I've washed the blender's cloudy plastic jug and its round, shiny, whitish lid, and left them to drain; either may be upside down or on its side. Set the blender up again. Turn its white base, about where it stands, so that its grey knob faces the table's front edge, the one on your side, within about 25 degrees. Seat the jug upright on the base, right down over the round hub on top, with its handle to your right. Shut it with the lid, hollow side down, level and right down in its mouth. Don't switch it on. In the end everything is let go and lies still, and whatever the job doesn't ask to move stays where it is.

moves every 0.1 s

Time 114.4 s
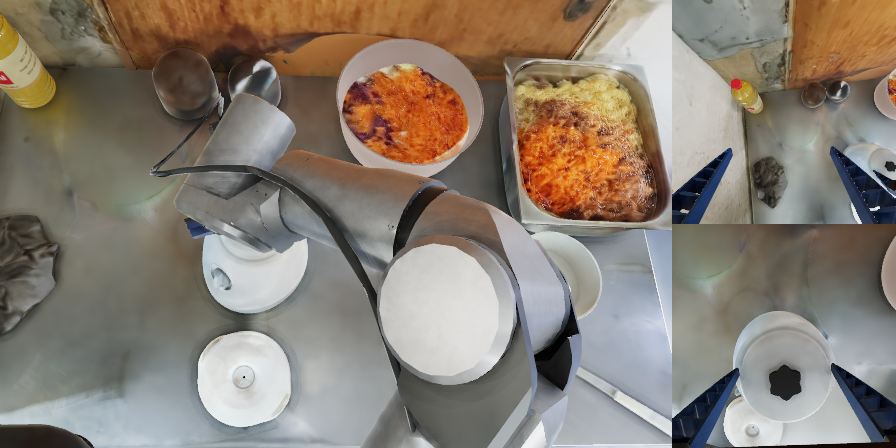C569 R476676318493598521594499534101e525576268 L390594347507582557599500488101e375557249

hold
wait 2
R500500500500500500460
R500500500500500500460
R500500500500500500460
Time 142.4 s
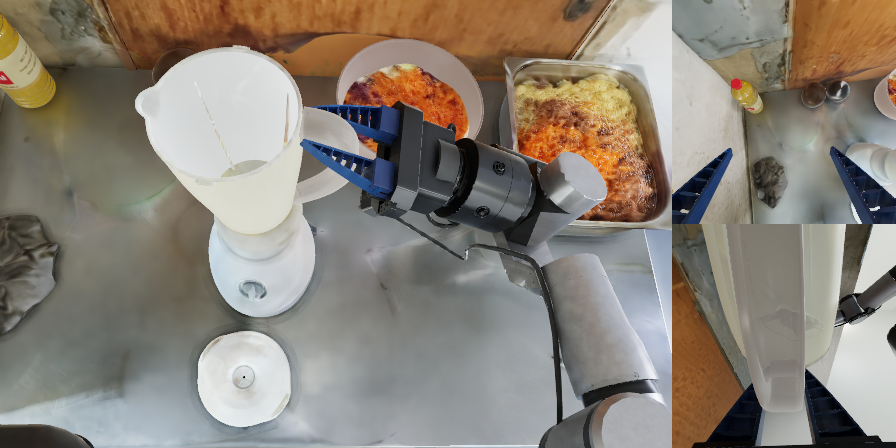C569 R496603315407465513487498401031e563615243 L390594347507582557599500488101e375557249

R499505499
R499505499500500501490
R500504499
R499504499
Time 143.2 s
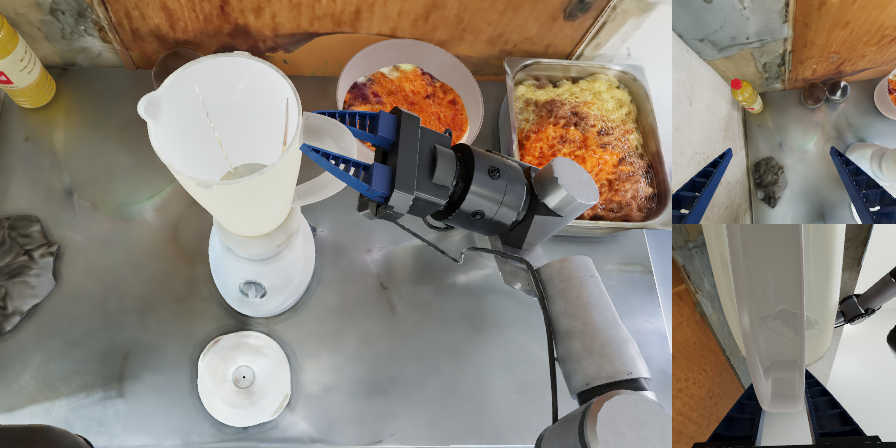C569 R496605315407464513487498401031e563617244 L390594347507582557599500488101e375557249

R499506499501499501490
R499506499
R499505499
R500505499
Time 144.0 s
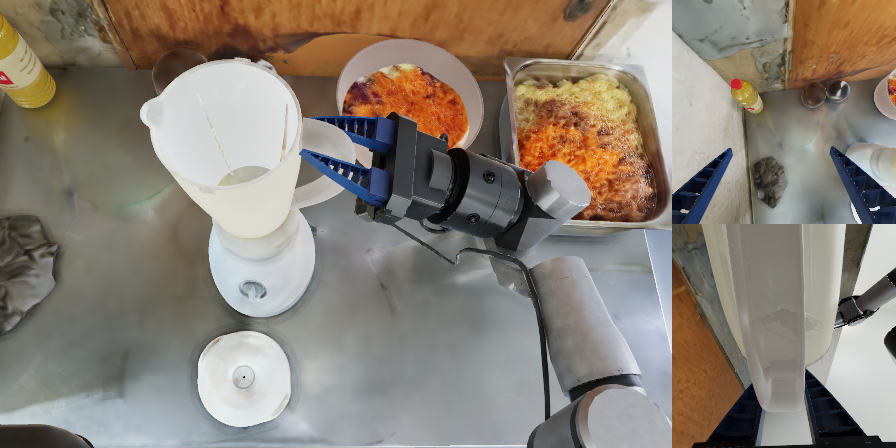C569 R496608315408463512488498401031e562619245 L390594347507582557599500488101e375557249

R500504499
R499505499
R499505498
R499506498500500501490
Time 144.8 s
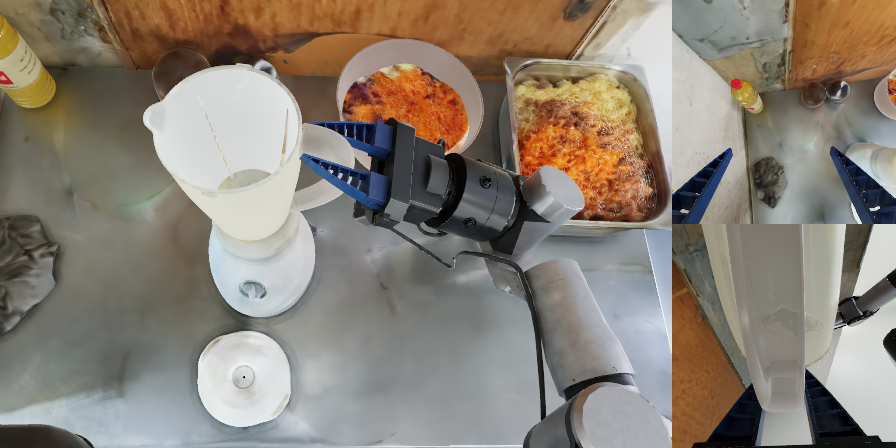C569 R496611315408463513487498401031e562621245 L390594347507582557599500488101e375557249

R499505499
R499505498
R499505498
R499505499
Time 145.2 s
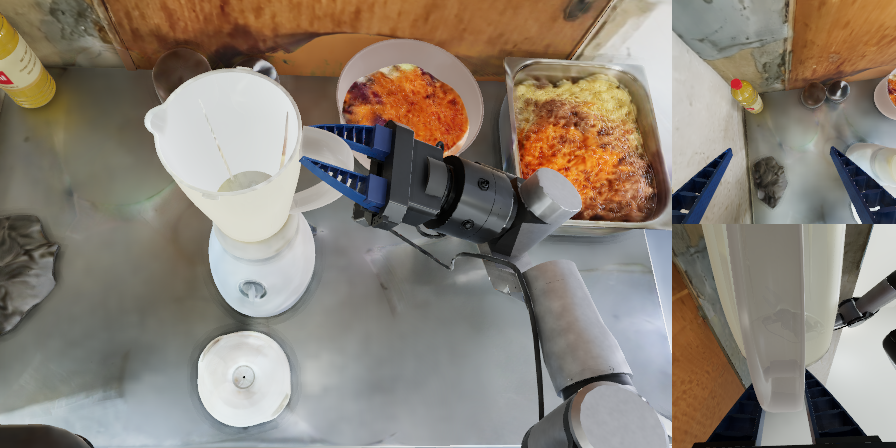C569 R496612315408463513487498401031e562621245 L390594347507582557599500488101e375557249

R500505499
R500505498
R499505498
R499505499
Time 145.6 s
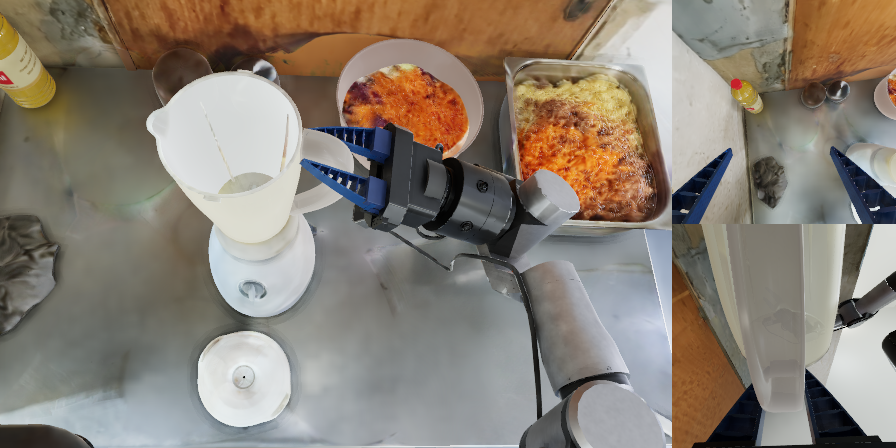C569 R496613315408463513487498401031e562622245 L390594347507582557599500488101e375557249

R499505499
R499504498
R499504498
R499505498
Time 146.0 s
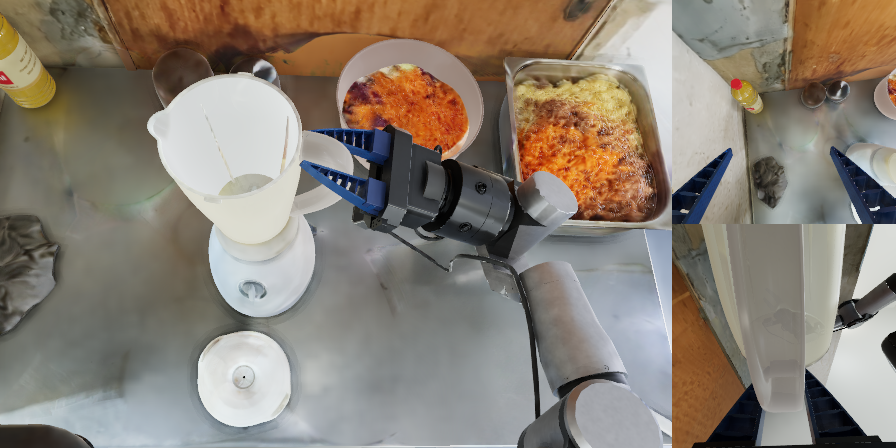C569 R496614315408463513487498401031e562622245 L390594347507582557599500488101e375557249

R499506498
R500506499
R500505499
R499504499
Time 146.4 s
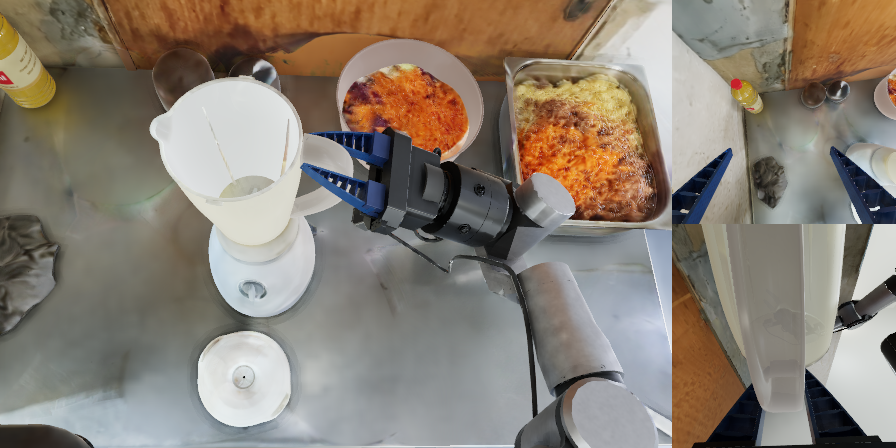C569 R496616315408463513487498401031e561623246 L390594347507582557599500488101e375557249

R499504498
R499505498
R499506498
R499505499
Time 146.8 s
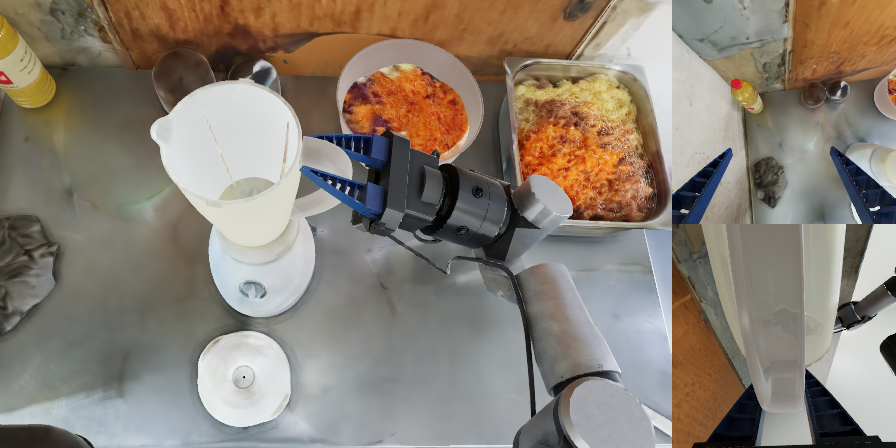C569 R496617315408463513487498401031e561624246 L390594347507582557599500488101e375557249

R500505499
R500504498
R499504498
R499505498
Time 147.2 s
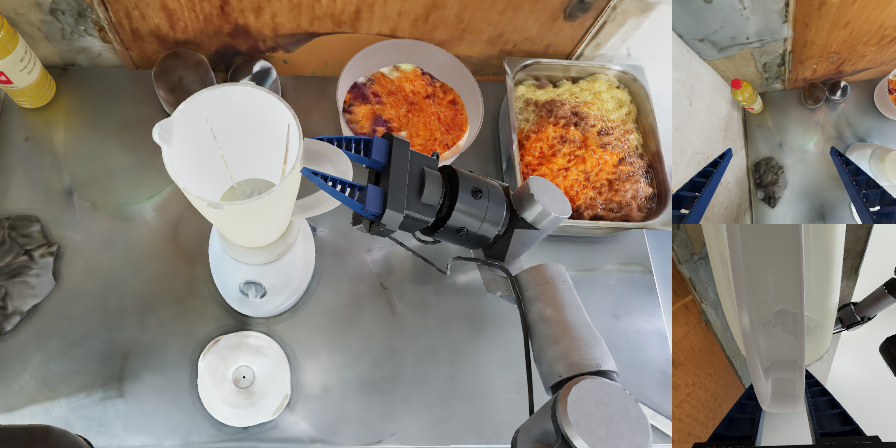C569 R496618315408463513487498401031e561625246 L390594347507582557599500488101e375557249

R499506498
R499506499
R499505499
R499505498
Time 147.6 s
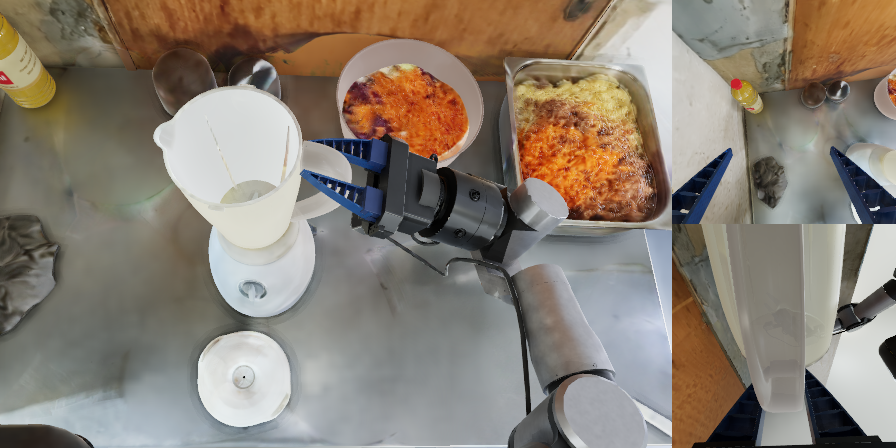C569 R496619315408463513487498401031e561625246 L390594347507582557599500488101e375557249

R499505498
R500505498e499498503
R499506499e499498503
R498507499
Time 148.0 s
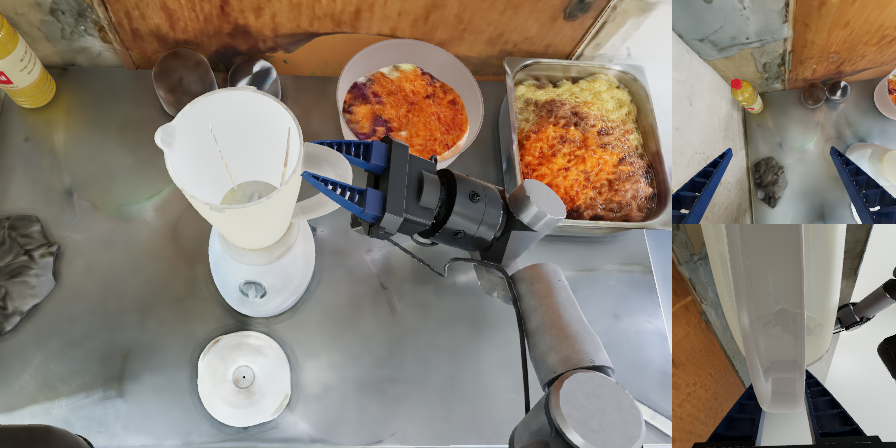C569 R496620315408462512488498401031e560625247 L390594347507582557599500488101e375557249

R499507499
R498507499
R498506499
R498506499
R498506499
R498506499
R500500500500500500490
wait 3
R500501500500500500516
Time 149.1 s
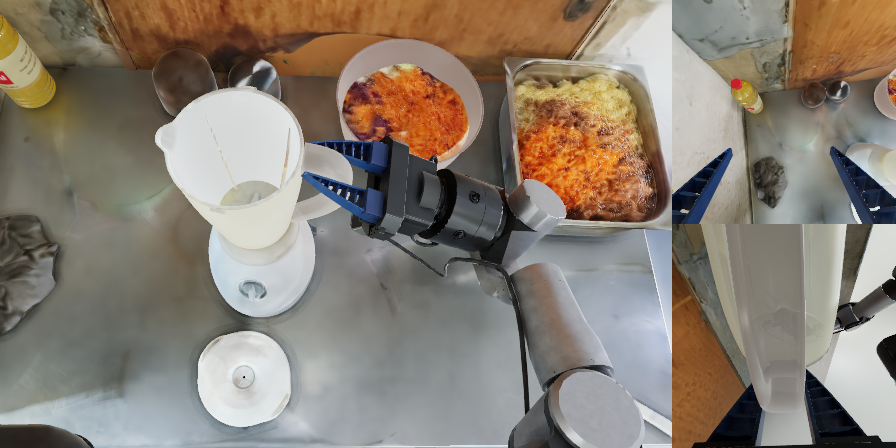C569 R497620315409461512488498401032e560625247 L390594347507582557599500488101e375557249

R500501500500500500516
R500501500500500500513
hold
hold
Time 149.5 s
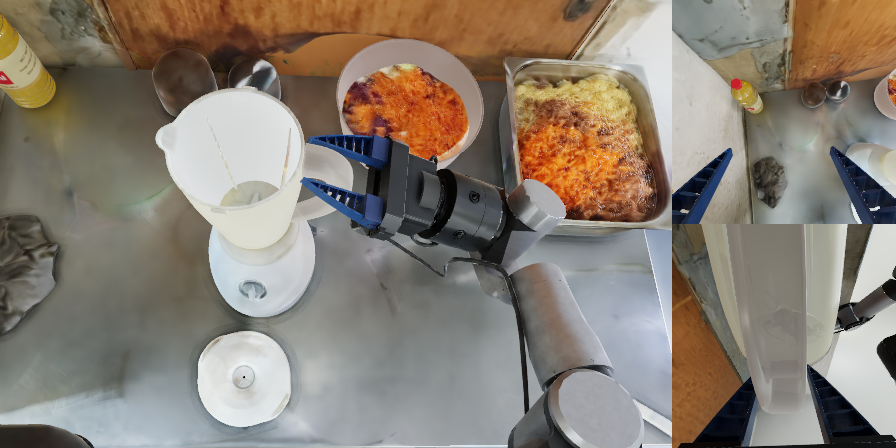C569 R496620315409461512488498401045e560625247 L390594347507582557599500488101e375557249

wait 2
R505502499
R511505498
R513506498
R513507498
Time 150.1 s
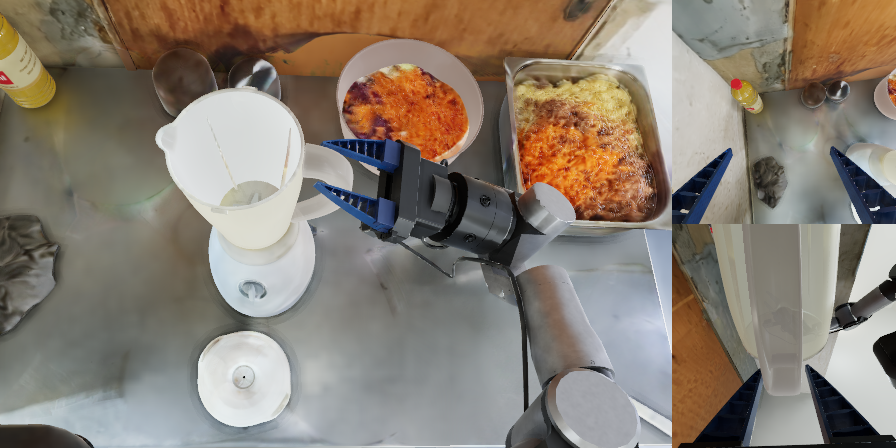C569 R501621314409461512487499401045e560626247 L390594347507582557599500488101e375557249

R513507498
R513507498
R511505498
R509506496
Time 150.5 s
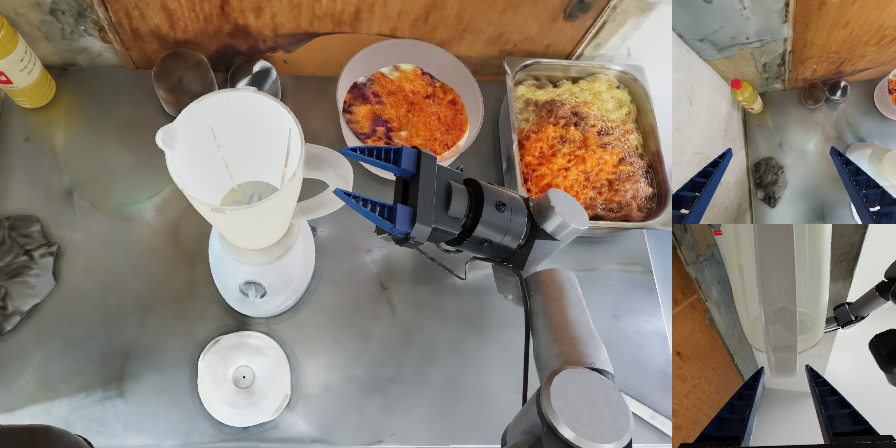C569 R506624313409461512487499401045e559627247 L390594347507582557599500488101e375557249

R509508493
R509509491
R509509492
R510508492
